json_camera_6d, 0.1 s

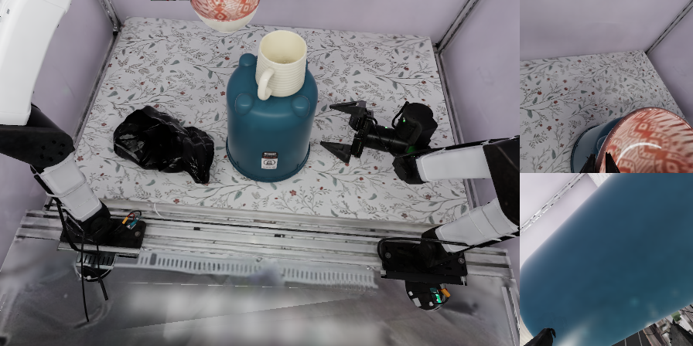R 171 -114 736, -94 -27 22, -13 86 49, 94. L -103 -329 522, 55 -30 78, 83 27 -48, 8. Camera 768, 2 -42 -91
{"right": {"position": [0.171, -0.114, 0.736], "rotation": [0.324, -0.429, 0.843, -0.134, 0.861, 0.490], "gripper": 0.094}, "left": {"position": [-0.103, -0.329, 0.522], "rotation": [0.065, -0.913, -0.402, 0.834, 0.271, -0.481], "gripper": 0.008}}

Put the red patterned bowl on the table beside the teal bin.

{"right": {"position": [0.171, -0.115, 0.736], "rotation": [0.323, -0.431, 0.843, -0.133, 0.861, 0.491], "gripper": 0.094}, "left": {"position": [-0.123, -0.330, 0.511], "rotation": [0.092, -0.888, -0.450, 0.788, 0.342, -0.513], "gripper": 0.000}}
